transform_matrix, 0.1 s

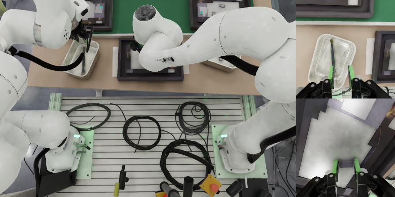R 338 15 35, 0 0 -100, -89 -45 0, 28. L 378 286 159, 17 0 -99, 1 -100 0, 27. Camera -144 10 973, 31 0 -95, 0 -100 0
right matrix: 0.451 -0.893 0.001 0.338 -0.893 -0.451 -0.003 0.015 0.003 0.001 -1.000 0.035; gripper: 0.028
left matrix: 0.986 0.006 0.168 0.378 0.006 -1.000 -0.001 0.286 0.168 0.002 -0.986 0.159; gripper: 0.027

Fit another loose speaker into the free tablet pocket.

right matrix: 0.451 -0.893 -0.001 0.338 -0.893 -0.451 -0.003 0.015 0.002 0.002 -1.000 0.038; gripper: 0.000
